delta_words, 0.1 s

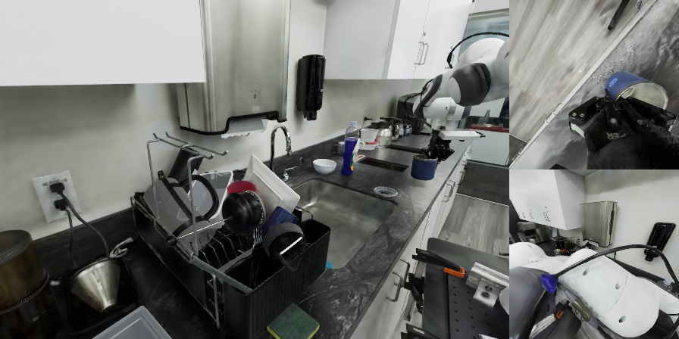R 805 377 1039, 0 100 1, -100 0 6, 7. Camera 464, 0 35 94, 100 0 0

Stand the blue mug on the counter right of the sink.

R right 2 away 3 tipnear 1 close 7
